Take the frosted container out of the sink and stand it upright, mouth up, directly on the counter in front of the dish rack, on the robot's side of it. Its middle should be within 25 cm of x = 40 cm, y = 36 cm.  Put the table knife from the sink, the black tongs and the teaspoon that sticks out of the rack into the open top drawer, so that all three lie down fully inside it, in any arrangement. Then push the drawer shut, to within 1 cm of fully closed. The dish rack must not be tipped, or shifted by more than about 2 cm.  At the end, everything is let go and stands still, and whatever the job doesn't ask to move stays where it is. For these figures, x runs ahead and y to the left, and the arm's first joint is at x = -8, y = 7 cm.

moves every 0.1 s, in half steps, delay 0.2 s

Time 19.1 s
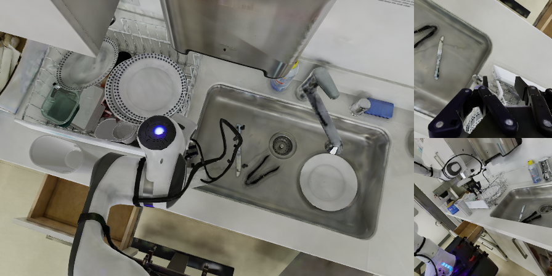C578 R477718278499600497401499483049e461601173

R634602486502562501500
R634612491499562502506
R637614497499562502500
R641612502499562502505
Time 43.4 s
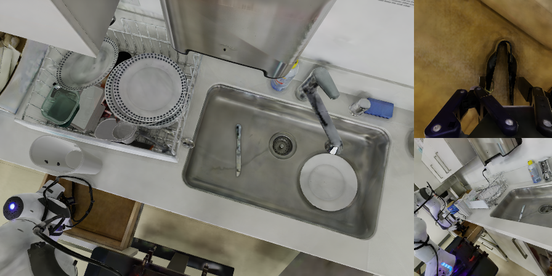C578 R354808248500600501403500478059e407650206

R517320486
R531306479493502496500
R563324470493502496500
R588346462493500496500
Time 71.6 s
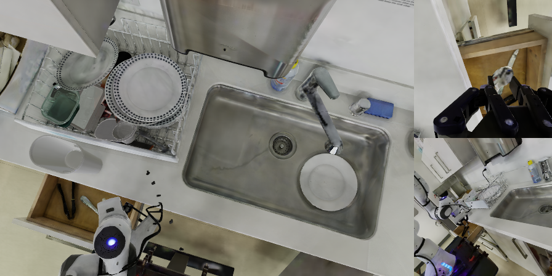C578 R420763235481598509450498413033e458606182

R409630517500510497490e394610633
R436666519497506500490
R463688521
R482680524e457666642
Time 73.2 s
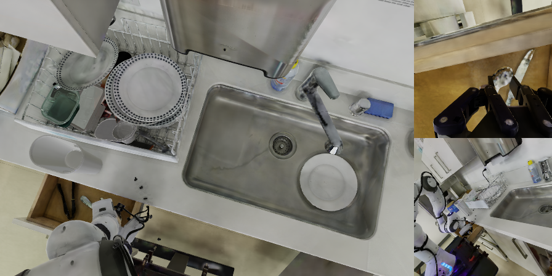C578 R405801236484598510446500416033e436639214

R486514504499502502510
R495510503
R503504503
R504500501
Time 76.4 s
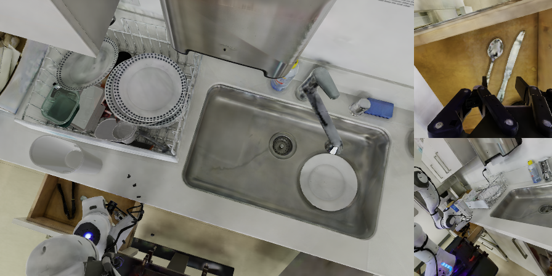C578 R400786237483598511444499417051e436625204

R380412431498566496476
R358434425498578496486e354462308
R362454431498580496475e365484320
R374464444500576497484e386496338
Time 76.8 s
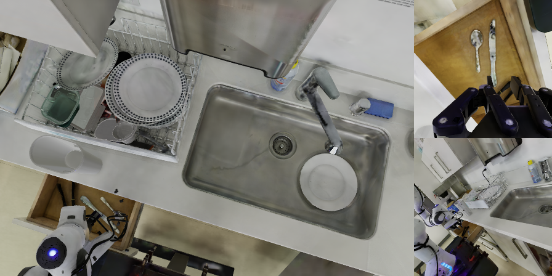C578 R392770232488598512429500430036e428610185

R361464447500582497487e391508332
R371466460501574498494e410512354
R356476450504584498490e403528346
R344490442505592497491e398546343
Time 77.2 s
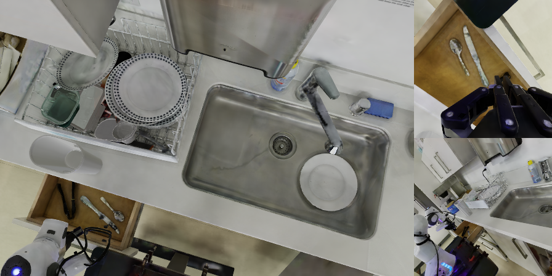C578 R379766221494599512412500453010e414608165

R350528435507596492493e380574354
R362564437508596491500e367600367
R393604458512580489500
R422630486513562490500
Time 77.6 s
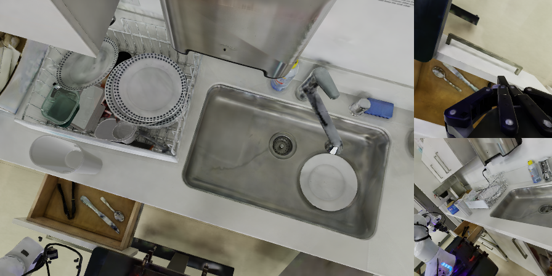C578 R360764207499600508400500494000e405610148

R453650515512540492500
R470660529510526495500
R476654537508514497500
R478642544508508499500
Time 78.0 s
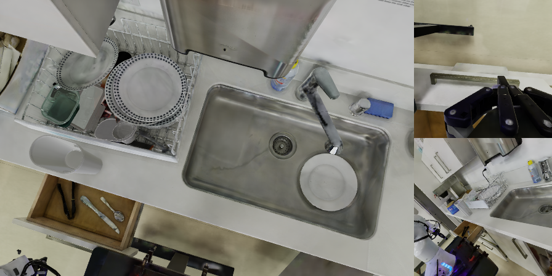C578 R351777199506599509403504524000e391622138

R478614541509502502500e442602545
R476592534507500504500e458582540
R478560526506498505500
R477536520506498505500
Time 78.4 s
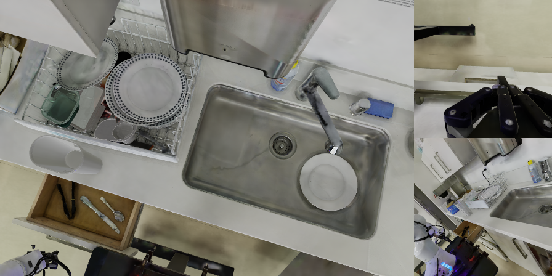C578 R351797201510599509405507530000e380638143

R479522519506496505500
R481516516507496504500
R483516514507496504500
R485516514506496502500
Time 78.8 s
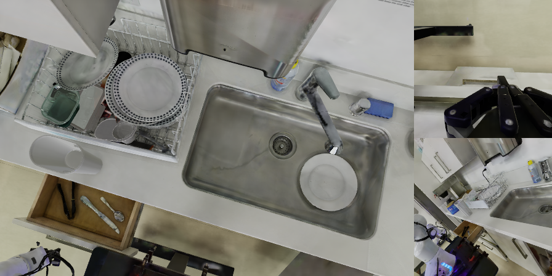C578 R350801203509599509405506531000e378642146

R490516512506496502500
R495514509
R499510507
R499504504
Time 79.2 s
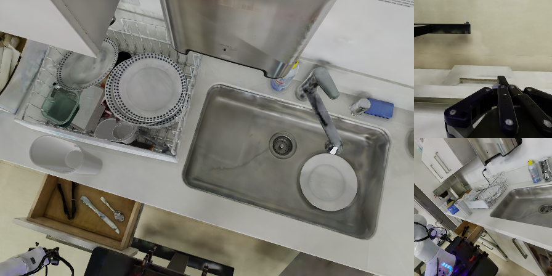C578 R349802204508599511405504530000e377643146

hold
R497494500
R500494500
R501494498
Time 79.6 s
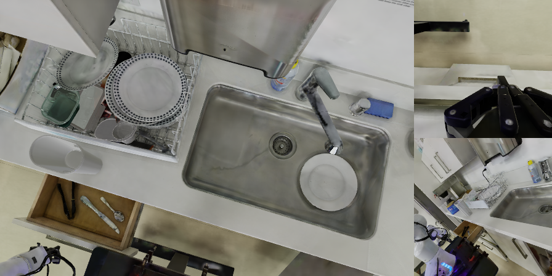C578 R348804205508599512404504529000e376645146

R503494497
R501496496
R501496496
R501494496
R501496496
R503496503
R506496508
R510496522
R514496533
R516496548501502498500
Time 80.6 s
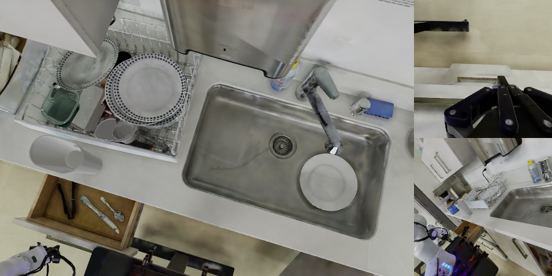C578 R348804205507599512404504529000e376645147

R519496561503502497500
R523498583509500492500
R531498608518498489500
R540500635523498486500
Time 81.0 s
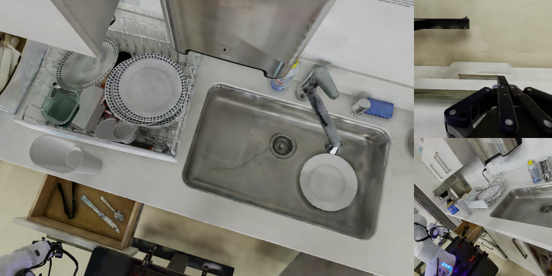C578 R351803210508599512405504530000e376645150

R545502653527498481500
R548504662530498481500
R548504662531500479500
R544504654531500479500
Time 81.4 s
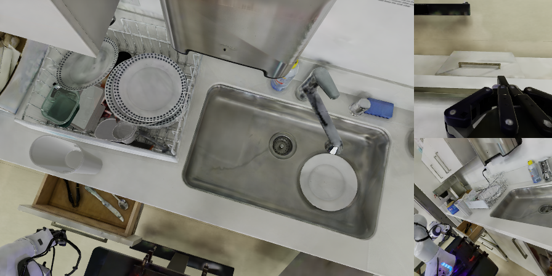C578 R355803224512598518405506530000e375649151

R541504646530500481500
R537504635524500484500
R532504625519500487500
R528504614513502490500
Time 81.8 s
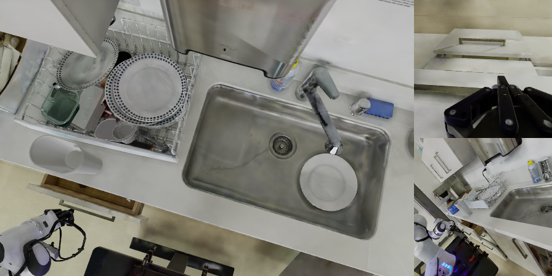C578 R361803243518594529405509530000e373657154

R527504610509502492500
R523504596507500492500
R519504582505498494500
R514504567504498493500e504524538
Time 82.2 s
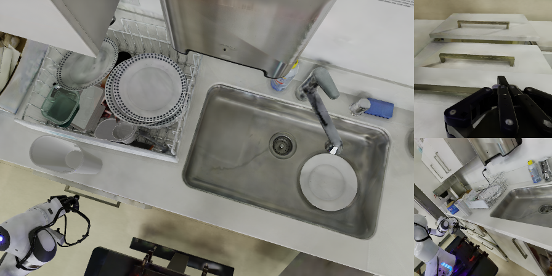C578 R365803256520592534406509532000e373662158

R510504556504496493500
R507504543502498494500
R504504535
R502504528
